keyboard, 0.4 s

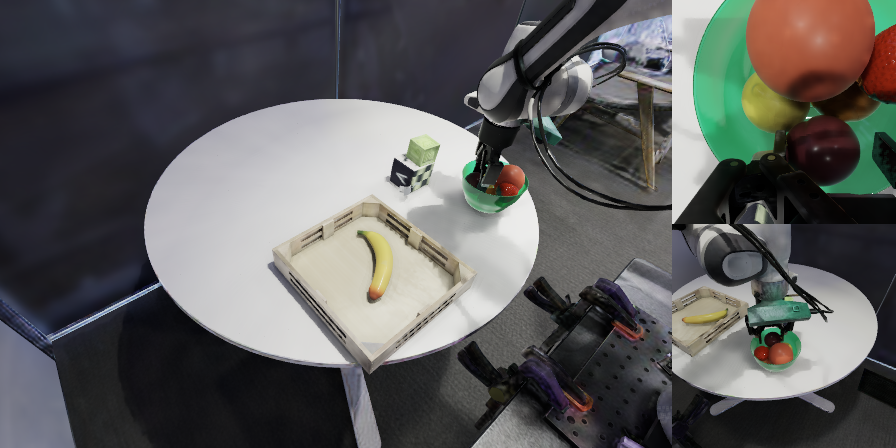R 351 526 672, -1 100 -2, -15 -2 -99, 66. Camera 597, 1 71 71, 100 -1 0

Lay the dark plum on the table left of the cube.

> r1 w1
